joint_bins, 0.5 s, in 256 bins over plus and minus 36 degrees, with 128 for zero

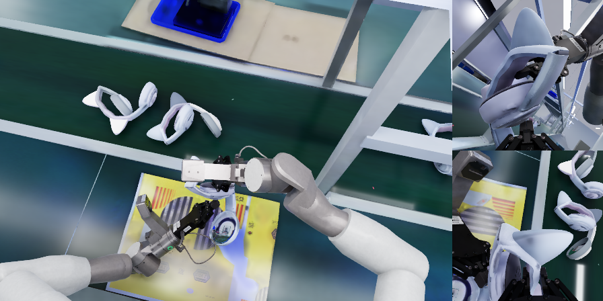R joints 69 14 -68 -95 3 54 59, 420 135 224, 20 53 -82, 94 14 32, 13. L joints -21 57 84 -97 -110 -50 -52, 361 113 167, 64 -65 41, -70 -28 66, 0. Camera 105 25 1091, 41 10 -91, 23 -97 0

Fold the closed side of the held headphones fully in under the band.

141 129 133 138 132 124 141 0 128 128 128 128 128 128 128 0
